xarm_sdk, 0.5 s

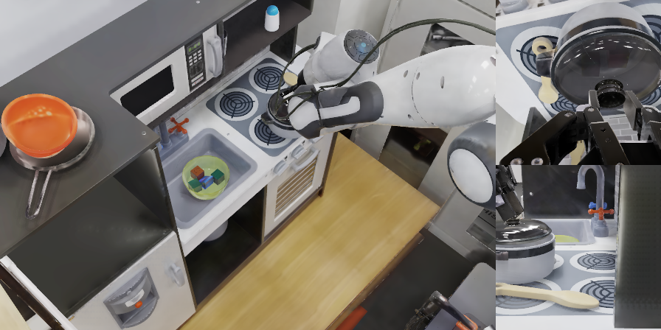R 738 -225 105, 49 -11 -87, 20 98 -1, 31. Camera 226 446 1031, 40 -40 -82, -71 -71 0
arm.set_servo_cartesian([738.5, -225.4, 104.6, -179.6, 29.9, 168.4])
arm.set_gripper_position(294)

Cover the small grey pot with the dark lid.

arm.set_servo_cartesian([742.9, -226.7, 96.6, -179.8, 30.2, 168.1])
arm.set_gripper_position(0)
